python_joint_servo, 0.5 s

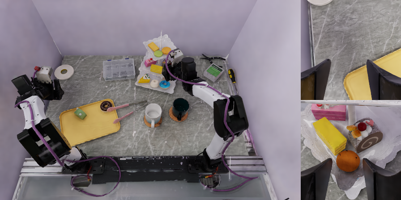R joints 17 99 65 12 -13 -5, 474 -118 166, 79 49 -36, 52 -85 -1, 54. L joints 37 80 59 -24 33 28, 339 459 163, 81 -9 -58, -11 -99 1, 60. Camera -183 4 944, 52 -3 -86, -1 -100 2
right.servo_j([0.303, 1.734, 1.137, 0.213, -0.232, -0.085])
right.gripper.move(0.054)
left.servo_j([0.646, 1.403, 1.030, -0.412, 0.584, 0.497])
left.gripper.move(0.060)

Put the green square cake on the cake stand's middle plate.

right.servo_j([0.285, 1.582, 1.021, 0.174, -0.250, -0.093])
right.gripper.move(0.055)
left.gripper.move(0.061)
